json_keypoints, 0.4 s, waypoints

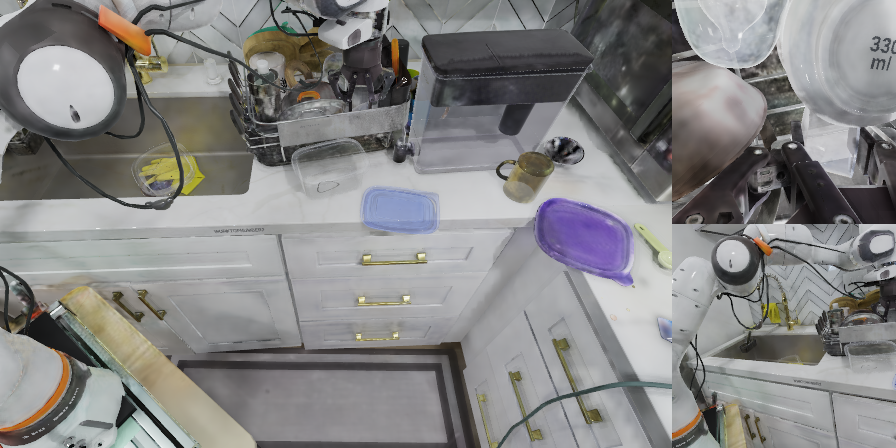R 745 -90 102, 0 -2 -100, 59 -80 2, 38. Camera 163 -448 569, 49 36 -79, 59 -81 0
{"arm": {"points": [744.4, -87.5, 221.8, 727.6, -66.5, 101.4, 761.9, -112.9, 102.4]}}

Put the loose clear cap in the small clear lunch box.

{"arm": {"points": [734.2, -80.4, 225.1, 735.3, -81.1, 101.7, 770.2, -124.4, 115.6]}}
